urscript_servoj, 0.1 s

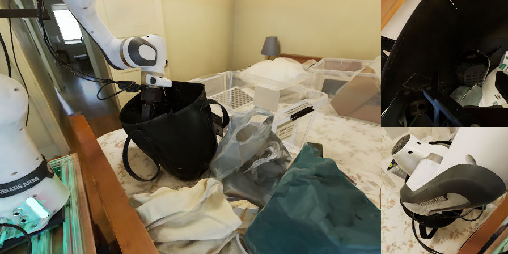R joints 40 11 -23 -138 -6 124 56, 384 76 169, -32 -26 -91, 52 76 -40, 73. Camera 195 -548 545, 45 74 -51, 84 -54 -4
servoj([0.6905, 0.1966, -0.4019, -2.4014, -0.1008, 2.1607, 0.9805])
rq_move(42)

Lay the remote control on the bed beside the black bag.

servoj([0.6815, 0.2579, -0.3930, -2.3629, -0.0625, 2.2045, 0.9744])
rq_move(41)
